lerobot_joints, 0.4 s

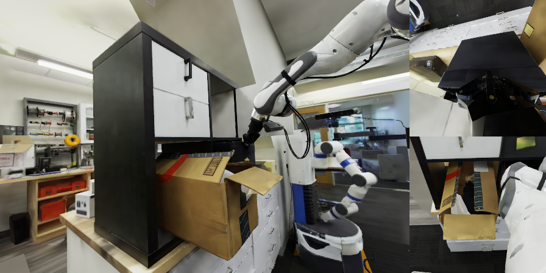R joints -5 12 -21 -109 11 154 -20, 670 -306 333, 51 -22 -83, 25 96 -10, 1. Camera 367 522 356, 57 -82 6, -82 -57 -5
{"j1.pos": -4.7, "j2.pos": 11.8, "j3.pos": -21.0, "j4.pos": -109.2, "j5.pos": 11.3, "j6.pos": 154.2, "j7.pos": -19.5, "grip.pos": 1}

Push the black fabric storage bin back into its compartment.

{"j1.pos": -7.0, "j2.pos": 20.1, "j3.pos": -18.8, "j4.pos": -98.5, "j5.pos": 15.3, "j6.pos": 153.5, "j7.pos": -21.7, "grip.pos": 0}
